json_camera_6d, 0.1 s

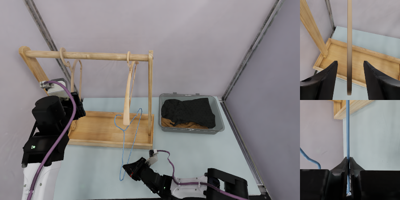R -120 334 736, -68 -32 66, 37 63 68, 4. L -310 20 597, -24 -53 81, 97 -20 16, 47. Camera 887, 1 -67 -74
{"right": {"position": [-0.120, 0.334, 0.736], "rotation": [0.631, -0.712, 0.308, 0.373, 0.627, 0.684], "gripper": 0.004}, "left": {"position": [-0.310, 0.020, 0.597], "rotation": [-0.079, -0.823, -0.562, 0.967, -0.201, 0.158], "gripper": 0.047}}

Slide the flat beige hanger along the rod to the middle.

{"right": {"position": [-0.120, 0.334, 0.736], "rotation": [0.630, -0.713, 0.309, 0.374, 0.626, 0.684], "gripper": 0.000}, "left": {"position": [-0.311, 0.020, 0.607], "rotation": [-0.071, -0.833, -0.549, 0.969, -0.189, 0.162], "gripper": 0.006}}
